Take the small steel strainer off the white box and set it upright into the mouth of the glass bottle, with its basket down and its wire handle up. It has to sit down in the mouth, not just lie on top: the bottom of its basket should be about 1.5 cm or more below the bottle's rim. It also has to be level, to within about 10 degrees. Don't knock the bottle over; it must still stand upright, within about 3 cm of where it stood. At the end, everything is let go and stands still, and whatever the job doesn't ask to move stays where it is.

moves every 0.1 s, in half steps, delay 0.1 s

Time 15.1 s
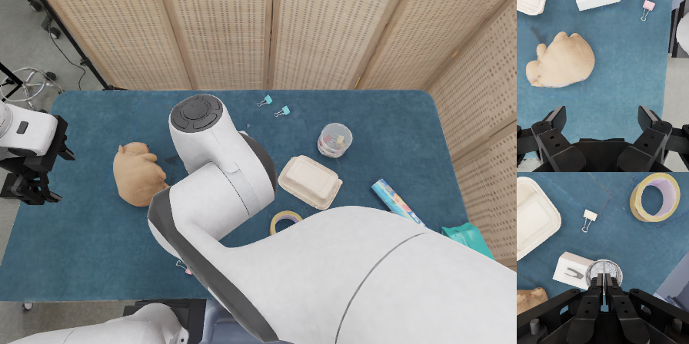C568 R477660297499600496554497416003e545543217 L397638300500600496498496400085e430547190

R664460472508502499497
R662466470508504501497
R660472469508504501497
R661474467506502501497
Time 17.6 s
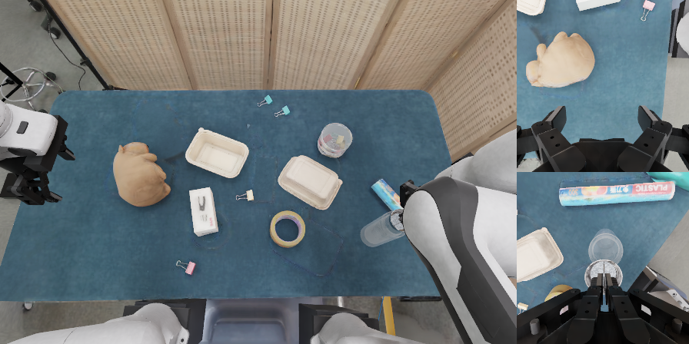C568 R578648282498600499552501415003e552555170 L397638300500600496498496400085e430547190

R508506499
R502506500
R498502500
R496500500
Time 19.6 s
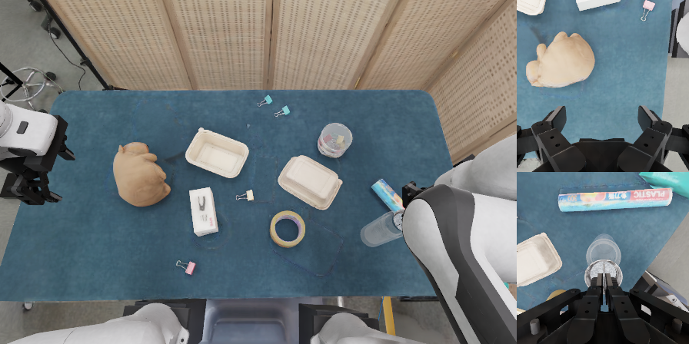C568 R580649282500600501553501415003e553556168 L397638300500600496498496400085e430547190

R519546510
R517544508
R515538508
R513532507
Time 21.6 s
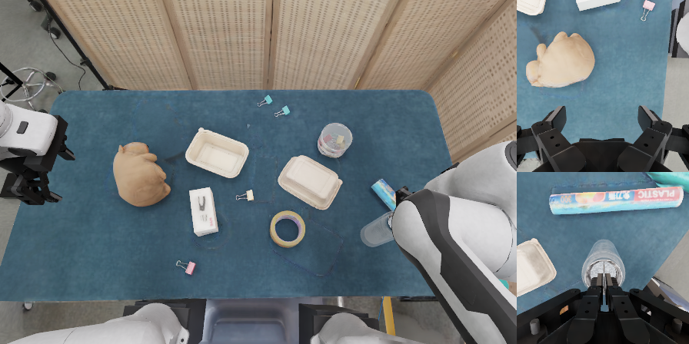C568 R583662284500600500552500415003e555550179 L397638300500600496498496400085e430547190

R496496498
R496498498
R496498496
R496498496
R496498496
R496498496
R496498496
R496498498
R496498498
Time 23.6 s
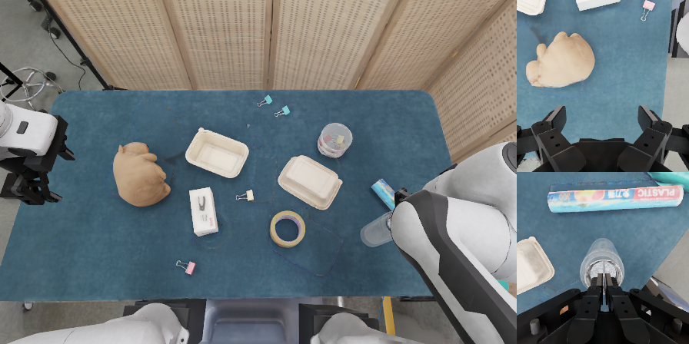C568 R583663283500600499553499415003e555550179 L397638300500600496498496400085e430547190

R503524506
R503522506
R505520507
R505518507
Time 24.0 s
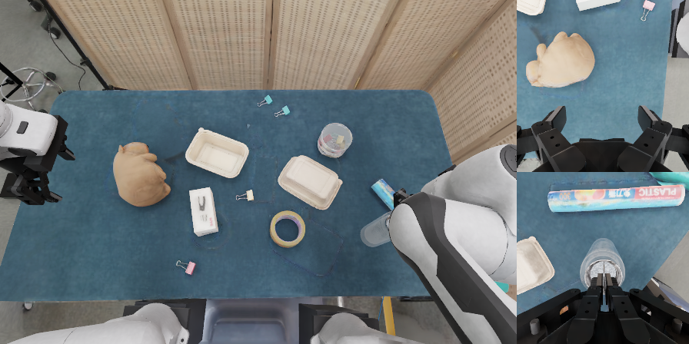C568 R582664283500600500553500415003e555550179 L397638300500600496498496400085e430547190

R505518507
R504518504
R504514502
R502510500
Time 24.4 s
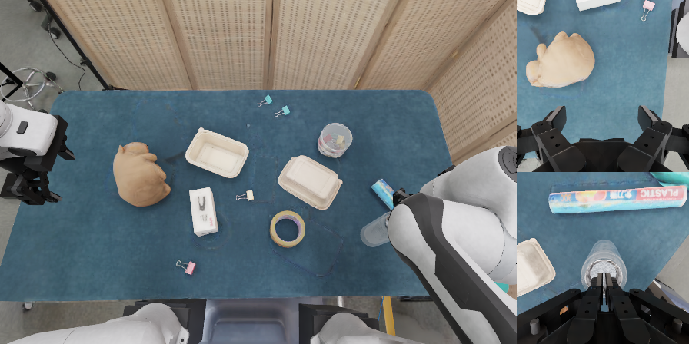C568 R583665284500600501553500415003e555549180 L397638300500600496498496400085e430547190

R502504502
hold
hold
hold
R500498500500500500521
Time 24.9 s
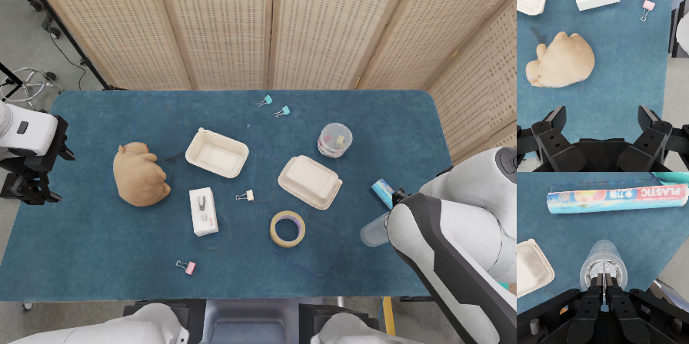C568 R583666284500600500552500415003e555548182 L397638300500600496498496400085e430547190

R500498500500500500521
R500498500500500500520
R500498500500500500508
hold
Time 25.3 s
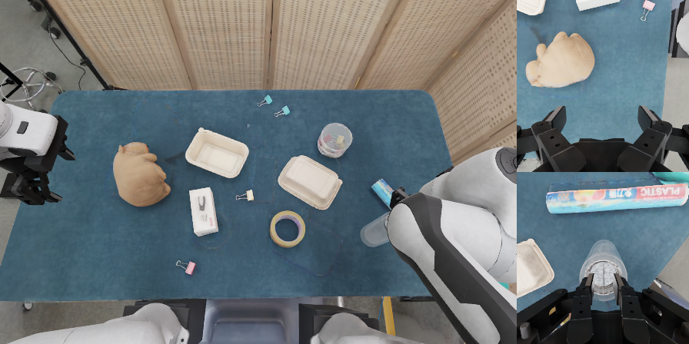C568 R583666284500600500552500415024e555548182 L397638300500600496498496400085e430547190

R500496502
R500496502
R500496502
hold
R500496502
R500496502
R500490502
R500484500
R498466500500498500510
R496452496500498500510
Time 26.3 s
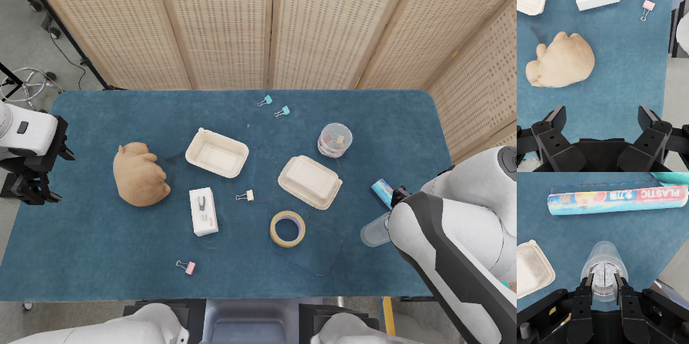C568 R584665284500600501552501415025e555548182 L397638300500600496498496400085e430547190

R495426493500498500521
R491404493500498500513
R489390493502498500511
R485384492
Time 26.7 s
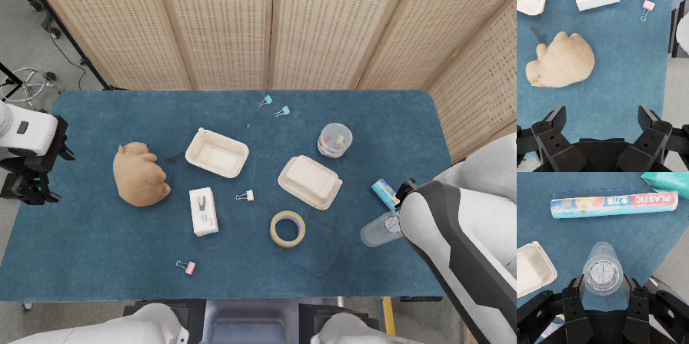C568 R585657285501600499552499415046e555550179 L397638300500600496498496400085e430547190

R481416492
R479448490
R477478489
R475494489
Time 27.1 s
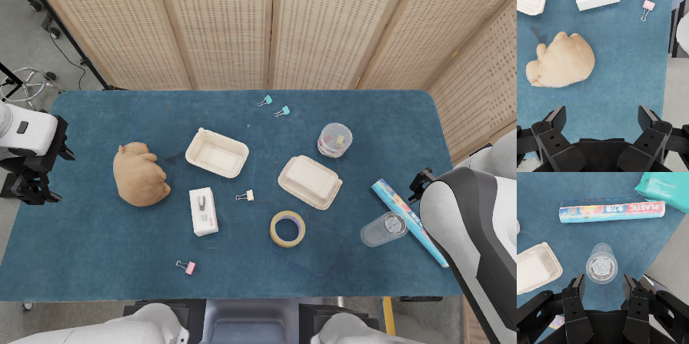C568 R586645285502600501552499415047e554553173 L397638300500600496498496400085e430547190

R475496489
R475496489
R477496491
R483496494
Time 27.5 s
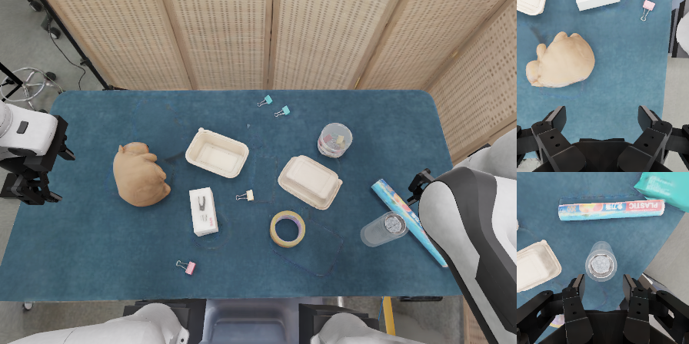C568 R585645285502600499553499415047e554553172 L397638300500600496498496400085e430547190

R489496495
R492500495
R496502498
hold
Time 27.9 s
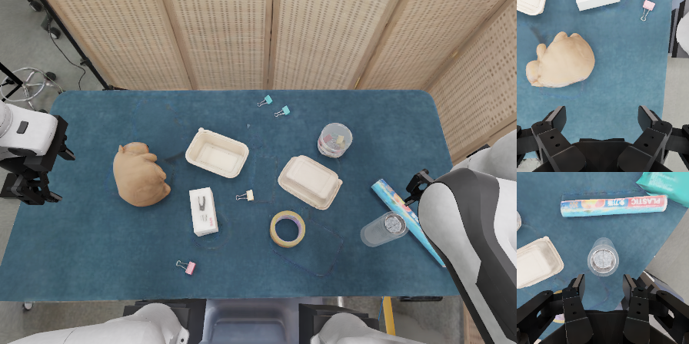C568 R583644284500600500553500415047e553554170 L397638300500600496498496400085e430547190

hold
hold
hold
R504500502
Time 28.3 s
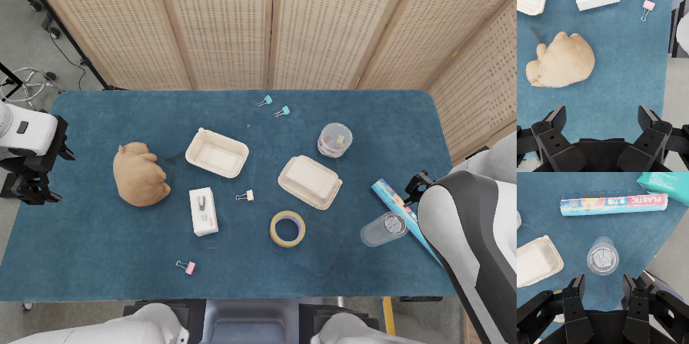C568 R583645284500600500553500415047e553555170 L397638300500600496498496400085e430547190

R504500502
R504500502
R504500502
R504500502
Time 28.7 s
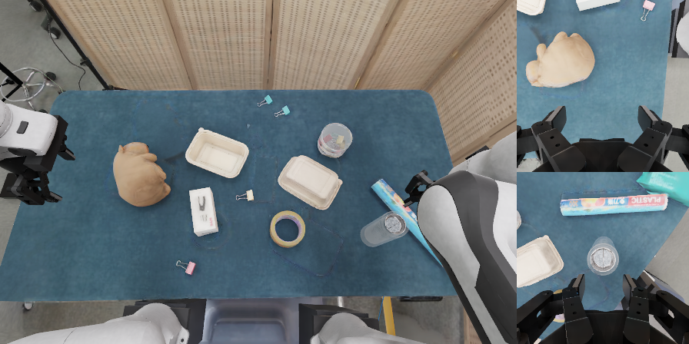C568 R583645284500600500553500415047e553555170 L397638300500600496498496400085e430547190

R504500502
R504500502
R504500502
R504500502
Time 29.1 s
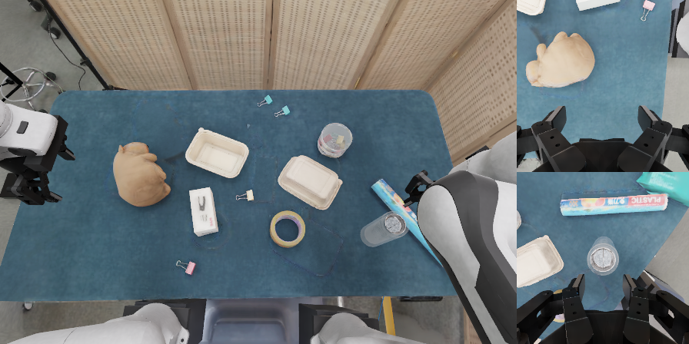C568 R583645284500600500553500415047e553555170 L397638300500600496498496400085e430547190

R504500502
R504500502
hold
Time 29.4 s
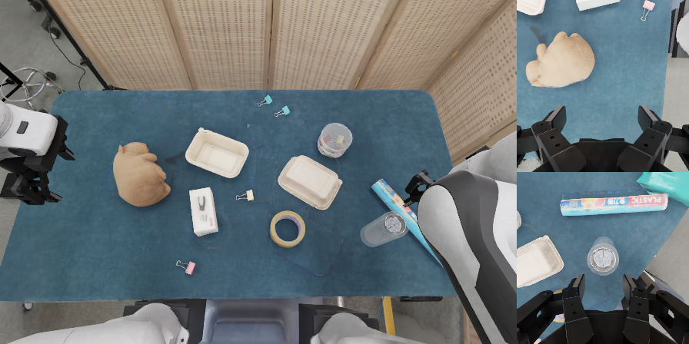C568 R583644284500600500553500415047e553555170 L397638300500600496498496400085e430547190

done
